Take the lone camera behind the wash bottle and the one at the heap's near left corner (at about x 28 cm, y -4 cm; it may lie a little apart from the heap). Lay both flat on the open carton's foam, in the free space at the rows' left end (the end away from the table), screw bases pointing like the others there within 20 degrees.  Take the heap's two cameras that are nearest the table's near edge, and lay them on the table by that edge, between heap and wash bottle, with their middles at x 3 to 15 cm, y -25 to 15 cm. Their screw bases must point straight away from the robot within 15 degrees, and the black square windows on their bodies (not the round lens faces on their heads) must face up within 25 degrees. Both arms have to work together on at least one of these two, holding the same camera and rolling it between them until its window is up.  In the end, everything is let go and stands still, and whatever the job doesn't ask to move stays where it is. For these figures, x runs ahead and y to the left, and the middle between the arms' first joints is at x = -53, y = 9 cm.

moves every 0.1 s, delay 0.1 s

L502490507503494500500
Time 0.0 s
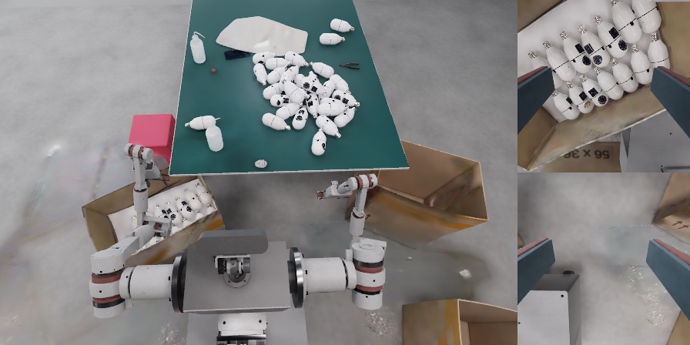C561 R579803383498597526600502503077e603798323 L378797396502600502600498502079e377786344

L502479516507488501500
R500501499 L507471531511478500500
L510466543513470499500
L515469552512468497500
L518474557511466495500
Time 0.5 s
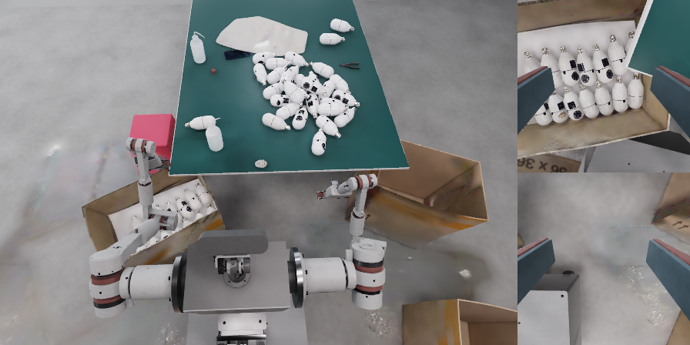C561 R579803383498597526600502503077e603798323 L382786411499598518591493541079e385780350

L519479559509467493500
L520483561508468492500
L520487561507469492500
L520489560507470492500e513472516
L520492560506470491500e506471517
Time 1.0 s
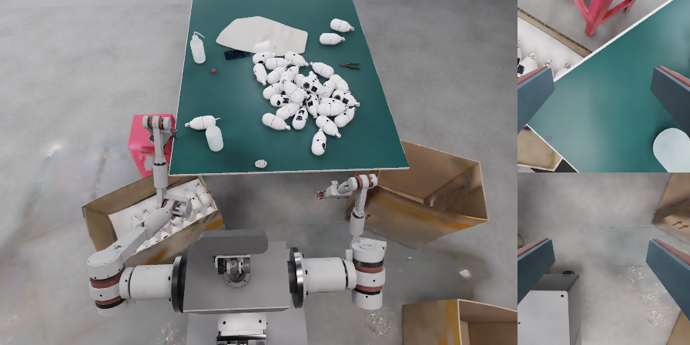C561 R579803383498597526600502503077e603798323 L392778443496595532545473585079e401766360

L518493560506471491500
L518495556505474491500
L517496552504476491500
L512496539503482494500e491469515
L507495526502489496500e485477512
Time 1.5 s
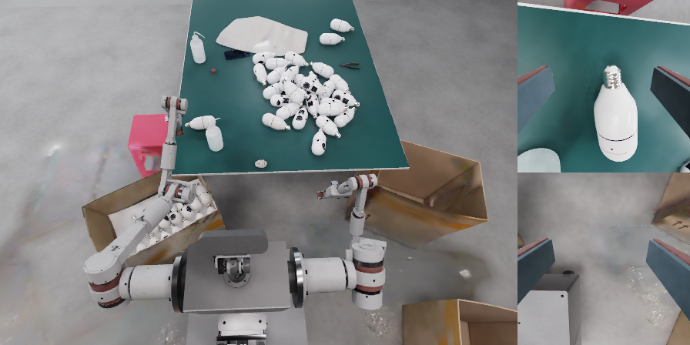C561 R579803383498597526600502503077e603798323 L402778474494592538491461592079e407749368

L499495514501495499500
L497496503
L497496502
L497496502
L497496501
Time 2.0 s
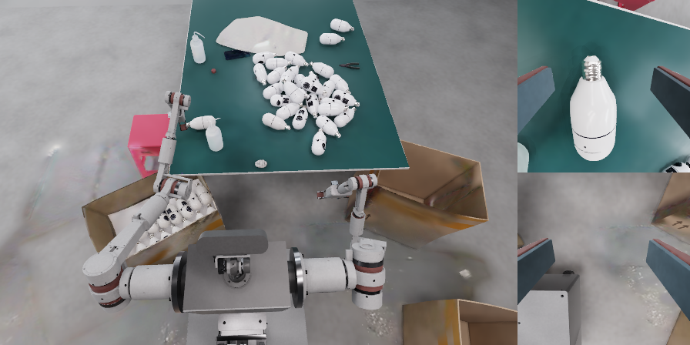C561 R579803383498597526600502503077e603798323 L403777479494592539483461590079e404744370

L497497501
L498498501
L499498501
hold
hold
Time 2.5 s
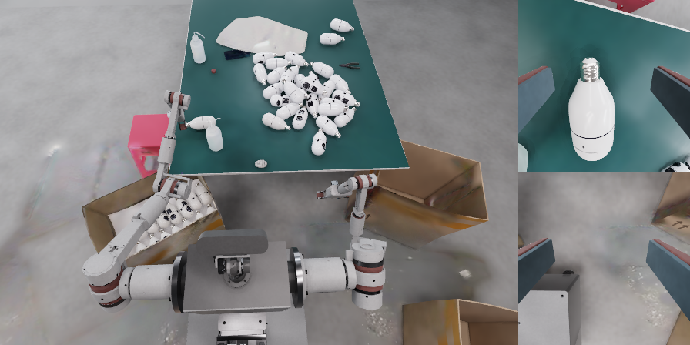C561 R579803383498597526600502503077e603798323 L403777479494592539483460590079e403744370

hold
hold
L502512497501500500469
L505525495501500500469
L504529500500500500478
L500527506e485509500
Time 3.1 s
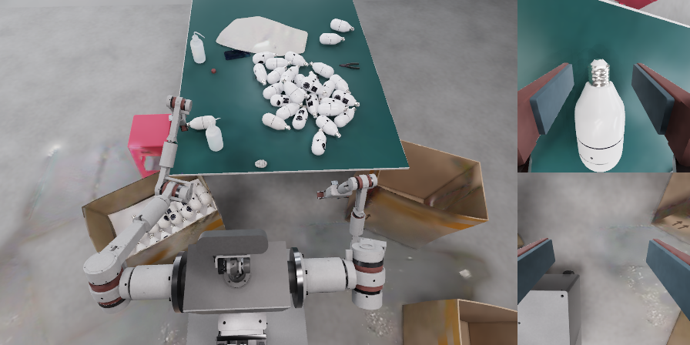C561 R579803383498597526600502503077e603798323 L403783478494592540483460590049e403748369

L498520507e482504502
L496515506
L499508503500499500460
L500502500500499500460
L500500500500500500465e492500501
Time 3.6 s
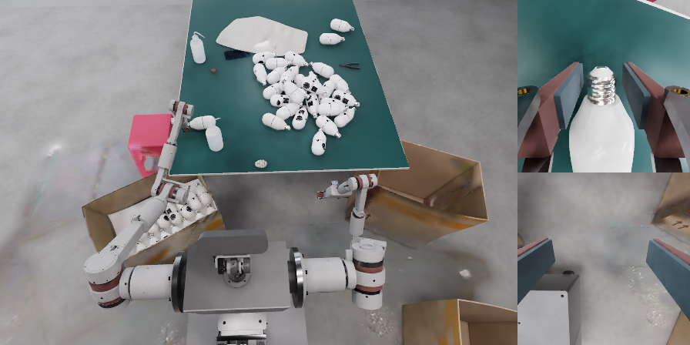C561 R579803383498597526600502503077e603798323 L403791481493591540483460590030e399751369

L500500500500500500476e491500502
L498500500500500500476
L500500500500500500476
hold
hold
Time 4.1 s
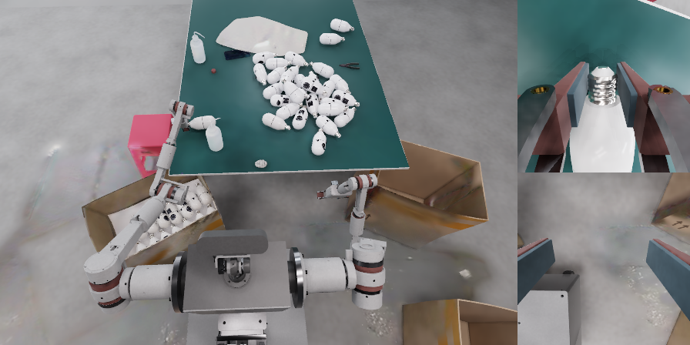C561 R579803383498597526600502503077e603798323 L403791481493591540483459590025e398751369

hold
hold
hold
hold
L500489498
L500478497
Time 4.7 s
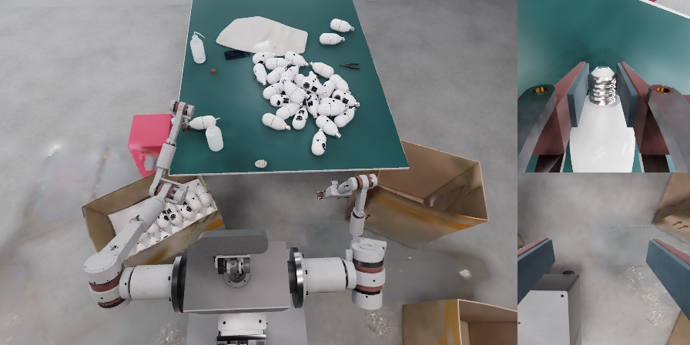C561 R579803383498597526600502503077e603798323 L403790480493592539483460590025e397750369

L496467492
L492460486499501500490
L480472473496502501490e480500502
L469484462495503502490e472512498
L461492457495504503490
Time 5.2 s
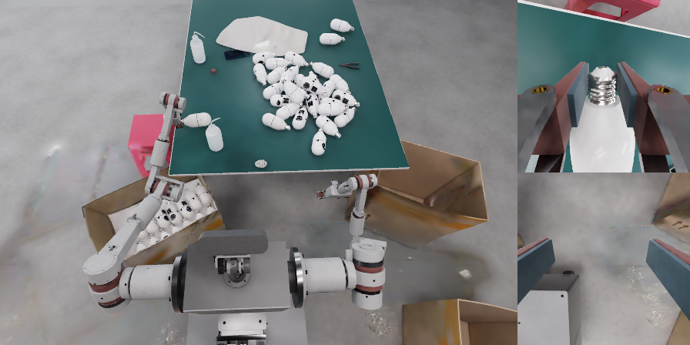C561 R579803383498597526600502503077e603798323 L397775471493593536486463592025e392748370

Re507498499 L460498454494504502490
Re508498499 L459502453494504502490
L459504453494504502490
L458506453494505502490
L458507453495506502490
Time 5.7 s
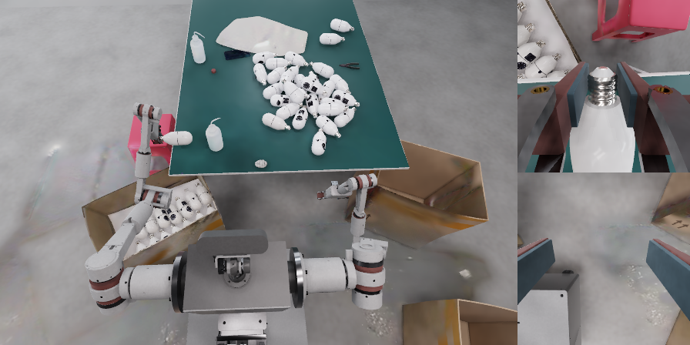C561 R579803383498597525600501503077e604798323 L377774444492596525495474597025e379760364

L459511453495506502490
L459512453495506502490
R497490505503505503500 L460515454495506502490
R494479511506510506500 L460517454495507502490
R487468524508518511500 L460520454495508502490
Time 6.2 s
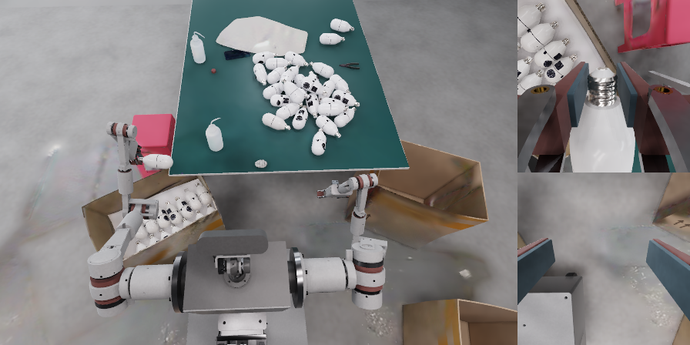C561 R578800384496596528600505497077e602797325 L356780418492598517509484598025e364771353

R481461535509524515500e473489535 L460522455496507502490
R473462544508526517500e466487537 L461524455496508502490e478524467
R470467549507527518500 L462526456496508502490e480523464
R467473552505527519500 L464531457496509501490
R464478553503525520500 L465534457495510502490
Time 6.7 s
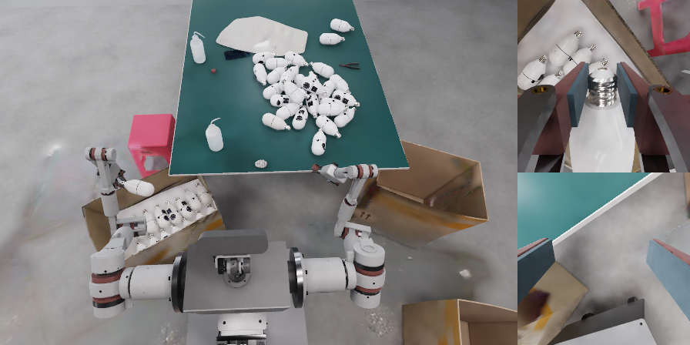C561 R566782406487588545581536454077e584792341 L336793393492599510525492596025e350783335

R464483553501524520500 L467537458495511503490
R464487553499524519500 L470542459494513503490
R463490553498523519500 L473547461493514503490e490520447
R462492553498522519500 L476550463493515503490e494518447
R463495554497522519500 L482553467493516503490
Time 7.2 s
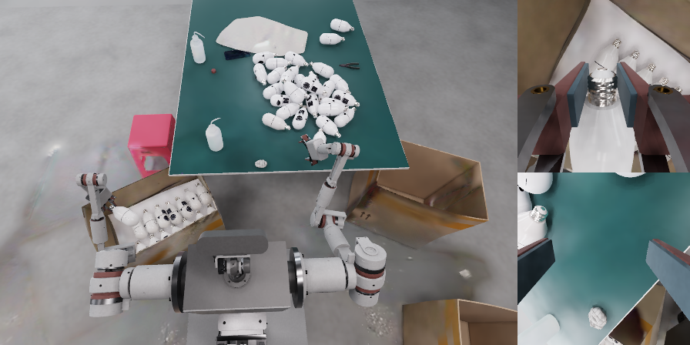C561 R547775435479582553532557424077e559783350 L320814372489599503549503587025e341793308

R461497554496521519500 L485556469492517504490
R461499553495520519500e479476515 L490559472491518504490
R462498553495521518500e487475516 L493561475490519503490
R467499550495519516500 L496557480490518503490e502504473
R467500548495517516500 L499554484491516503490e505505481
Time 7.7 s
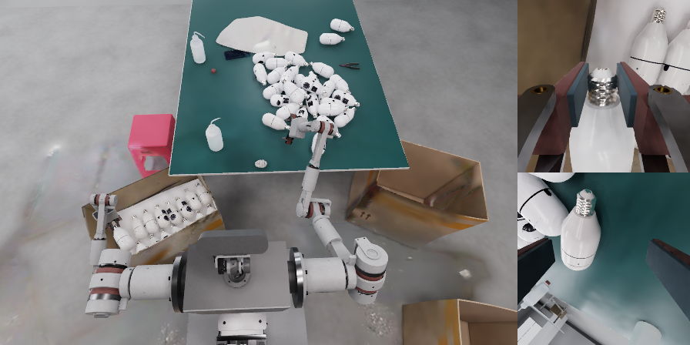C561 R527774464474579556477551417077e545771357 L314845359483598494575517564025e337797284

R474500534496512512500 L502540490494512501490
R483500522497508508500e508488511 L502527493495508501490
R492500511499504504500e512497507 L501513497498504501490
R501500503 L501503499
hold
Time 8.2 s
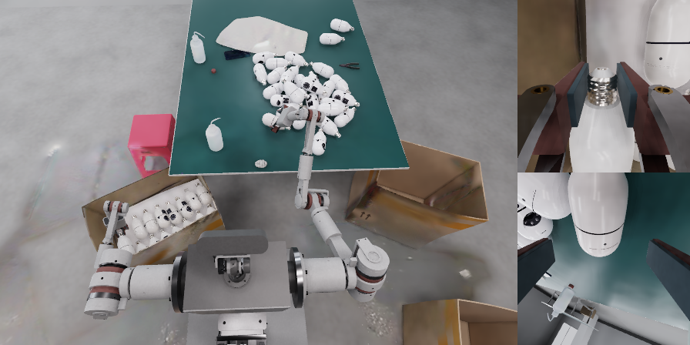C561 R516774477471578556455540420077e543763362 L315860355479597489584524549025e338798278

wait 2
R498508506 L498510492
R497516512500500501500 L496519485
R495524517 L495529481
R493530521500500501500e513502503 L495538480
R493525517e514502504 L498535486
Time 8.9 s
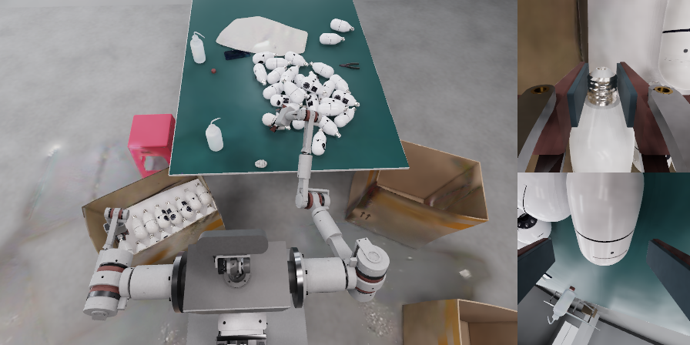C561 R514780484470577557455541421077e544763363 L314870350479597490584524549025e339798272

R497519513 L500530494
R497514509 L500522498
R497510506 L500515499
R498505504500500500460 L500513500
R499501501500500500460 L500513500
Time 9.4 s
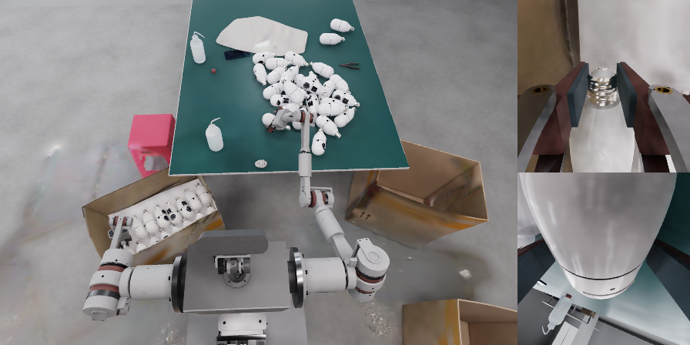C561 R512790489469577556455540420073e547762364 L313883346479597489584524549025e342799269

R500500500500500500460 L500507500
R500500500500500500460e505502501
R501500500500500500460e505502501
R502500501500501500460
hold
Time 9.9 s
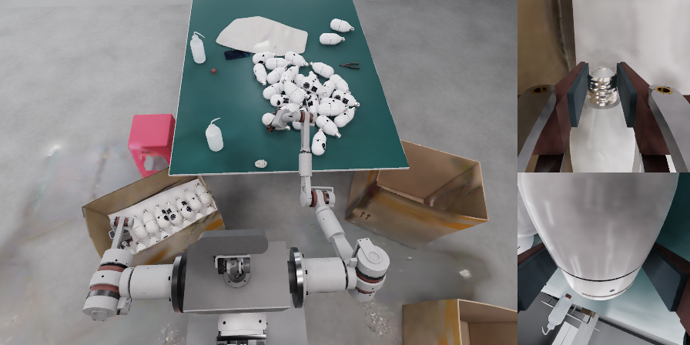C561 R511790489469577556455540420065e548762364 L313885346479597489584524548025e342800269

hold
hold
hold
hold
hold
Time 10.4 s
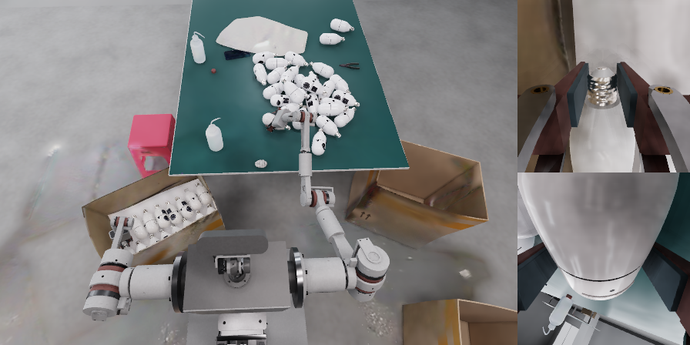C561 R512790490470577556454540421065e548762365 L313885346479597489584524548025e342800269

R501490498 L500500500499500500514
R502479496 L501500500499500500512
R502467490500496498490 L503489501500500500510
R501460484500492497490 L505479502
R497469480500484495490 L507464505
R494482476500478493490 L510451507
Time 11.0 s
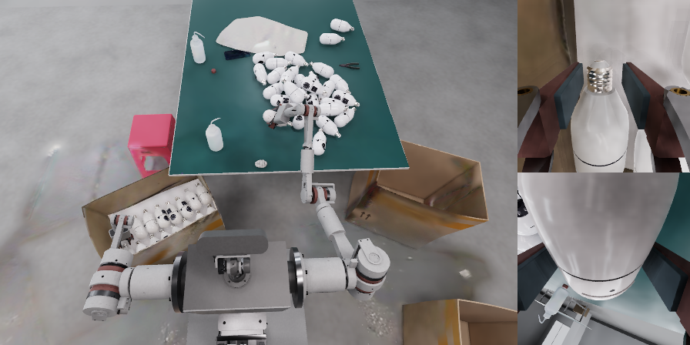C561 R512777483467579552464541416065e549759367 L315879347479597488584524549035e341799271

R494489473500477493490 L508445516501504497500
R493492473500475494490e514495506 L504444523501506494500
R492494473501474495490e514496505 L499445531501508491500
R494494473502475495490 L496448539502511488500e485487545
R493495472503475497490 L499448541503510488500e488486547
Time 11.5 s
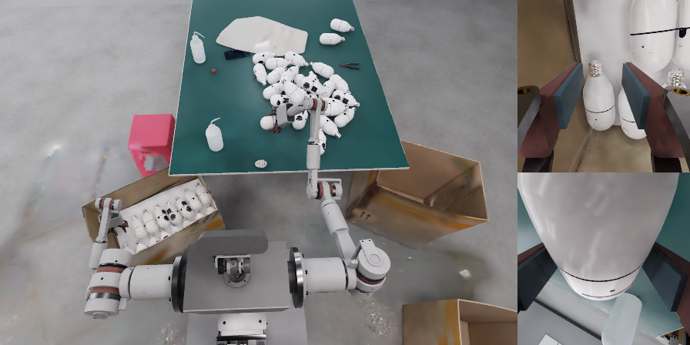C561 R508771468455583534512543411065e554755370 L318850358490599491591513539035e335795283

R493495472503474498490 L505447541504509489500
R493496472503474499490 L514448538504510490500
R493495473504475501490 L522449535504509490500
R493496472505475502490 L530452531505507491500
R492497472506475502490 L536455527505506492500
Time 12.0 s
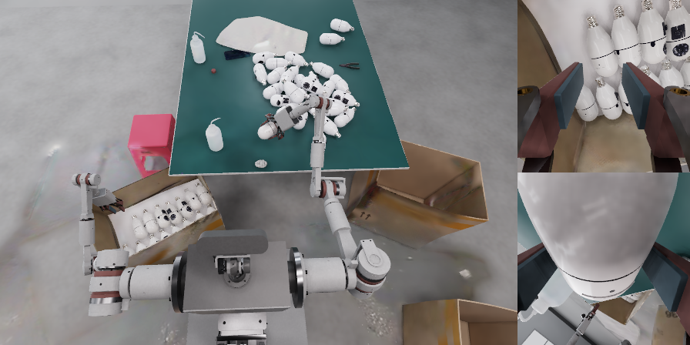C561 R504768452443581514554550432065e558755371 L325824377509600498597491523035e331787305

R492498471507475503490 L543458523505505494500
R492497471507475505490 L547461519504505495500e526499537
R493499472507476506490 L551466514504504496500e532502535
R493499472508477507490 L555468512504502496500
R492499471508477508490 L556471510504502497500
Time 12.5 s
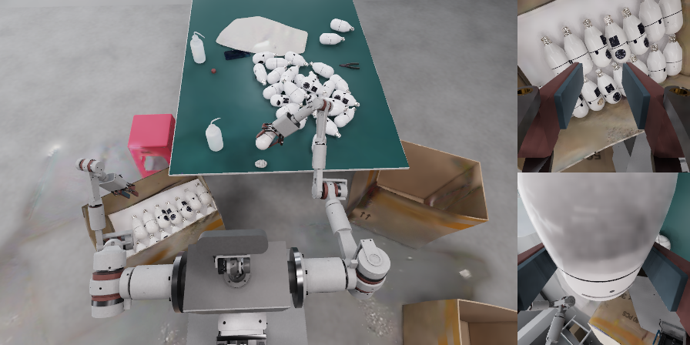C561 R500766436434575495573563472065e560757370 L349803388520598505597480514035e341786324

R492499471509477509490 L556473508503502498500
R492500472509479510490 L557474508503502497500
R492501472509480510490e494512492 L558474509503502496500e547497529
R494500478508485508490 L558475510503502496500e550495528
R494500485505489507490 L560475512504502495500
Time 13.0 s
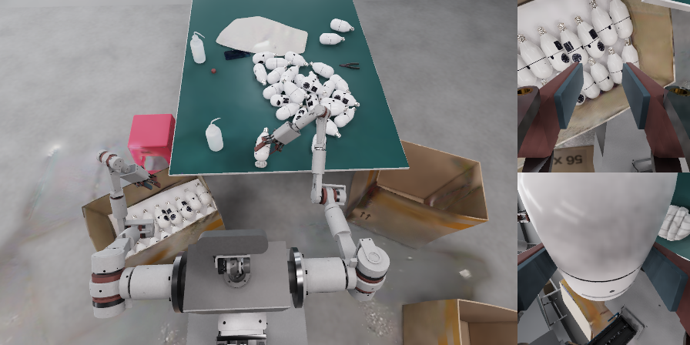C561 R497765421427564478563576513065e559762367 L380789393525596509596474511035e361785339

R498501493502494504490 L560476513504503494500
L557477514504504494500
L557477516504504493500
L558477516504504492500e541489514
L556477517504504492500e538489511
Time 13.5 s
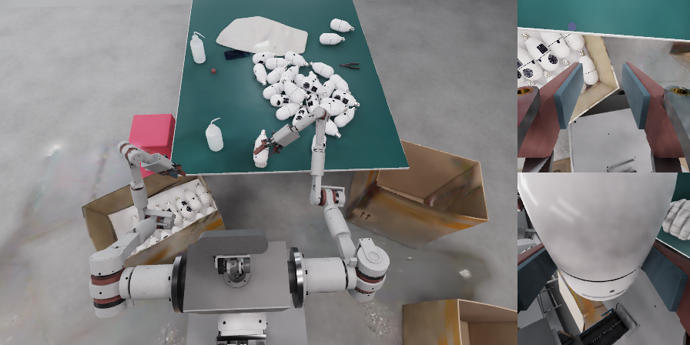C561 R496765418425561475558579520065e559764366 L411777401537592515592462504035e381780350

L556477518505505491500
L555478520505505491521
L555479520505504491521
L556479521505504490513
L554480522506505490500e505492506
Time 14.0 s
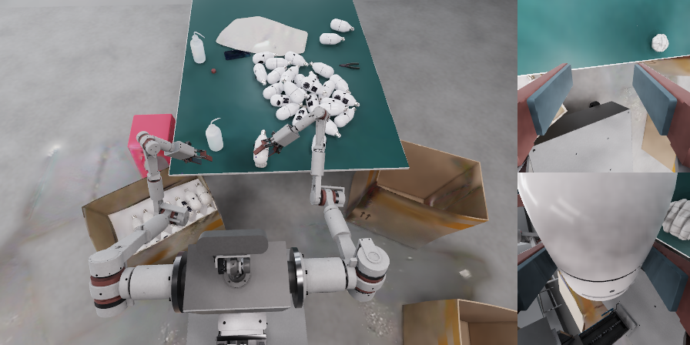C561 R496765418425561475558579520065e559764366 L441765414554581521584446493055e397775354

L554481523506505490500e499493506
L552482524506505490500
L553481525507505489500
L553481525507505488500e502494505
L549484523507504489500e494494506
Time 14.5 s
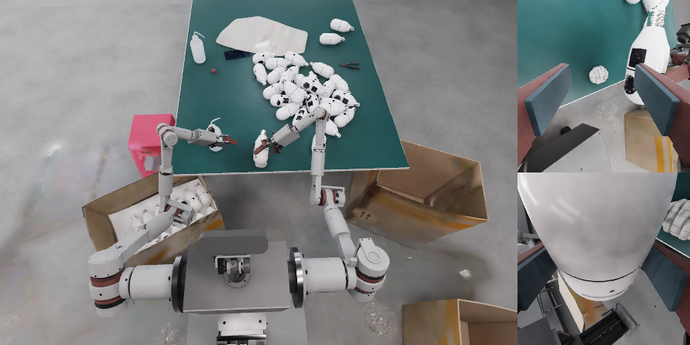C561 R496765418425561475558579520065e559764366 L471753429573564526569431478055e402771356

L544487522507504491500
L533489516505503494500
L522493510503502496500e491493507
L511497505e486496506
L501502501
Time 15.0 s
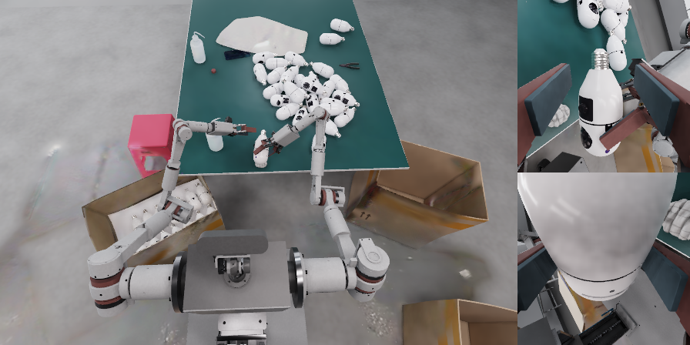C561 R496765418425561475558579520065e559764366 L489746438582550528557425467055e402769359

hold
hold
L507505503500499501491
L515510506500499500491
L523515507500499500493e495499502
L527518509e493496504
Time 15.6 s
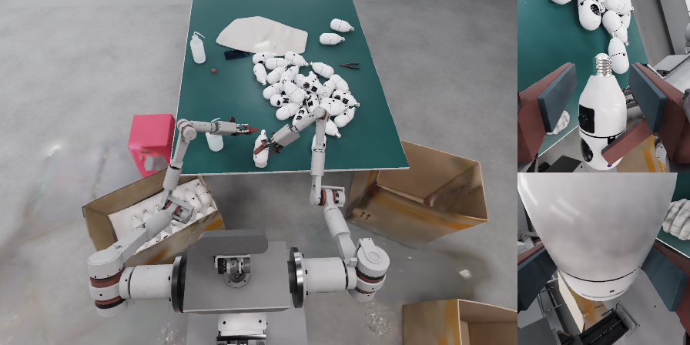C561 R496765418425561475558579520065e559764366 L494749441582550529557425468047e402768359

L522517507
L516512506
L512508504e491495505
L510506502e486493507
L504505502500499501460
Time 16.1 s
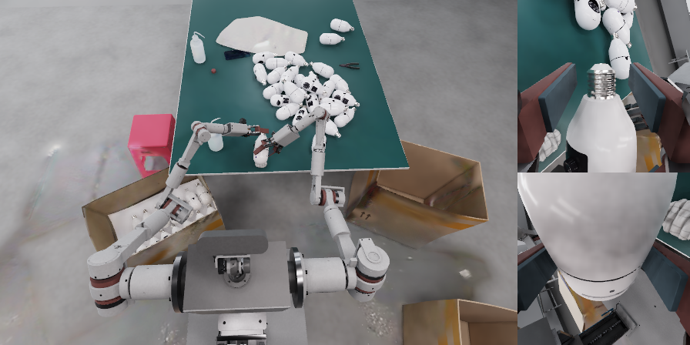C561 R496765418425561475558579520065e559764366 L504756444581550529558425468047e400767360

L501502501500499501460
L500500500500500500466e491496504
L500500500500500500476e491496504
L498502500500500501476
L500500500500500500476
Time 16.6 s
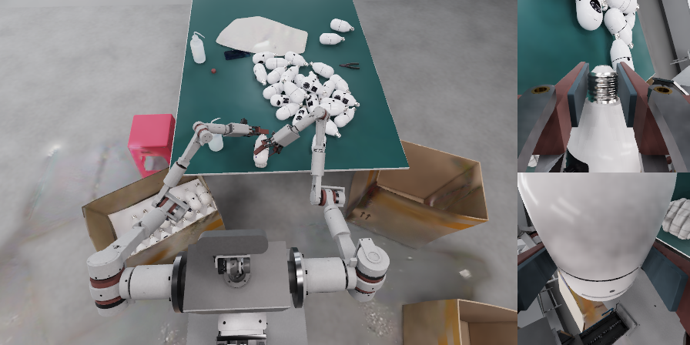C561 R496765418425561475558579520065e559764366 L505757445581551530558425469024e396765362

hold
hold
hold
R500499500500501500514
R500499500500501500514
R508493502500500500513
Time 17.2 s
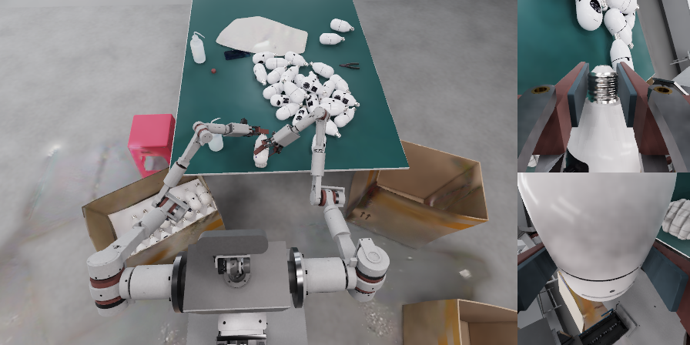C561 R496765418425561475558579520069e559763367 L504757445581551530558425469024e396765362

R517487505500500500506 Le488494505
R530479510499502498500 Le485493506
R540474513498503497500 L498502500
R544487517494511491500 L489501495498499502490
R545503518490519485500 L480502490496498504490
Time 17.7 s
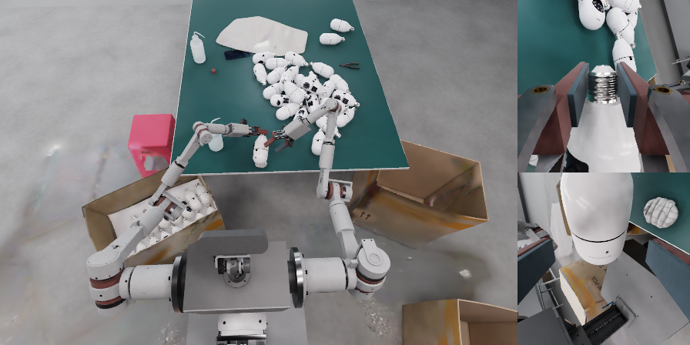C561 R509757422427564476562577515077e566757371 L503757444580552530559426469025e392764363

R544511517488524483500 L464504485494496508490
R544516518487527481500 L453505479492495511490
R544515517487529482500 L446505477492494512490
R543513517488530483500 L442505476492493512490
R542512516490531484500 L442507476492492512490
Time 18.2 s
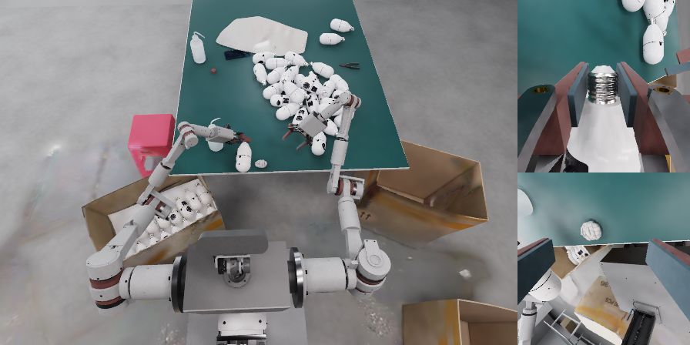C561 R533764432444582490578549462077e575753373 L480760433567569528574434486025e381762364

R541510515492532485500 L442508476493492512490
R539509515493533486500 L441509476493493511490
R539509515494535486500e500500500 L441509477493493511490e474498496
R539508515496535487500e497502499 L440511479494493511490e475500494
R537506514498535489500 L442511478495493510490
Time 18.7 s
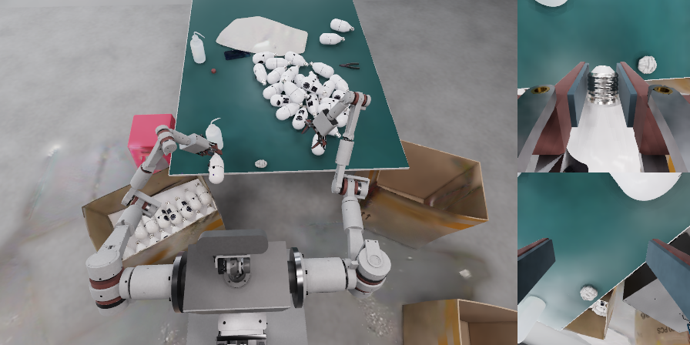C561 R556770442470595506547520414077e579753374 L448764419546585525587452507025e366760362

R536505513499536490500 L441514479495493510490
R536504513501536490500 L441515481495494509490
R535503513503535491500 L441517482495494509490
R535503512505535492500 L441518482496494508490e468506482
R535502512507536493500 L441519483496495507490e468509478
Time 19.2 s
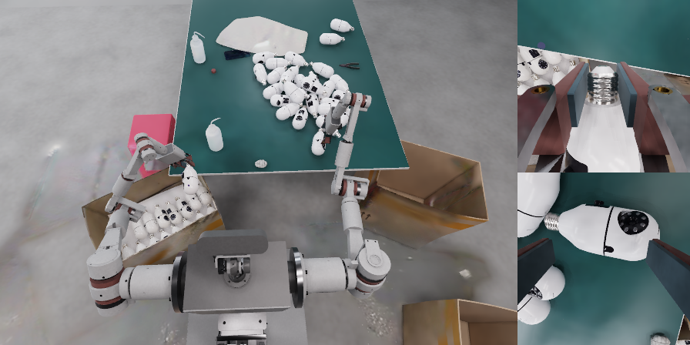C561 R576772450497598520483520403077e579754373 L416772408528594521592468522025e350762355

R534501512508536493500 L442521484496496507490
R530500510509533494500 L442523486497497506490
R528500509510530495500e488509496 L442525487497497505490
R521500507508521497500e489507497 L442527488496497504490
R512500504506514498500 L443528489496498502490e468508462
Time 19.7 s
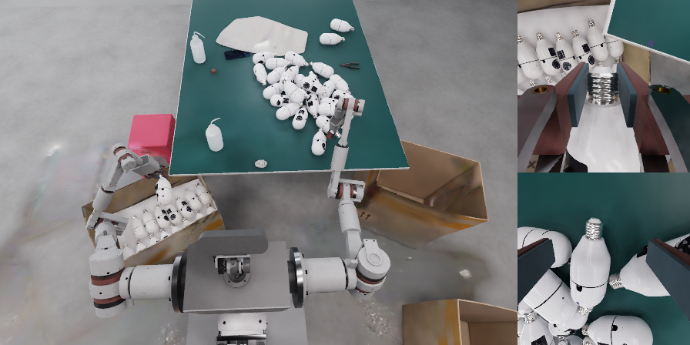C561 R593772457524593529434538435077e576758371 L384784399516597516593480530025e333767340

R505500502503507499500 L443531491497499502490e472509460
L445533493497500501490
L446535492497499502490
L447535492498498503490
L450538492498498504490
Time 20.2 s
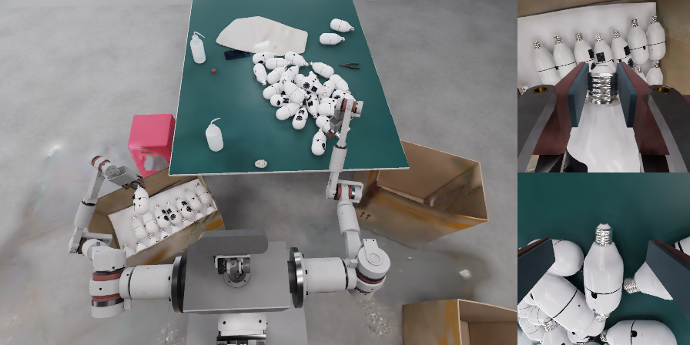C561 R595772458528591531429541443077e574759371 L354801394513598512593484532024e320772319

L451539492498498504490e490507469
L454542491498498505490e495509471
L456544492499497506490
Re494501500 L459547491500497507490
Re493501500 L461548491500496507490
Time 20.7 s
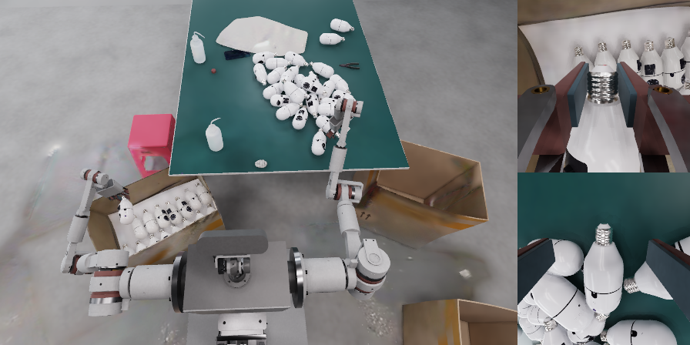C561 R595772458528591531429541443077e574759371 L328824389502599510593494537024e317776301

L464550491500496508490
L465552492501495509490e507513478
L470549492501496509490e510515481
L476548493502496508490
L485536496502497506490
